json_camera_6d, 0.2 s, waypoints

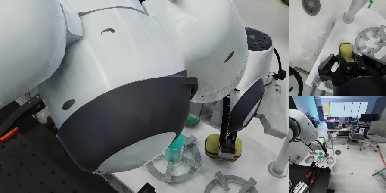R 182 113 973, 1 62 79, -17 78 -60, 40. Camera 885, 0 -62 -79
{"arm": {"position": [0.182, 0.113, 0.973], "rotation": [0.985, 0.128, -0.112, -0.170, 0.778, -0.605], "gripper": 0.040}}

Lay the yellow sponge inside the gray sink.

{"arm": {"position": [0.159, 0.069, 0.938], "rotation": [0.948, 0.251, -0.196, -0.318, 0.745, -0.586], "gripper": 0.000}}
